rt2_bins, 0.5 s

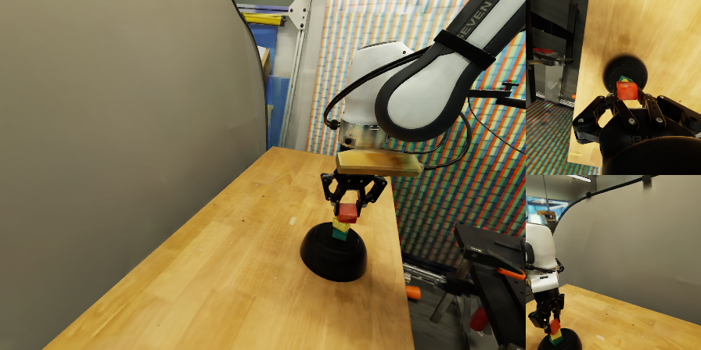R 487 -43 140, -3 -1 -100, 93 37 -3, 40. Camera 459 462 463, 40 -80 -45, -89 -46 3

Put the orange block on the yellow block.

0 128 128 128 128 127 129 253
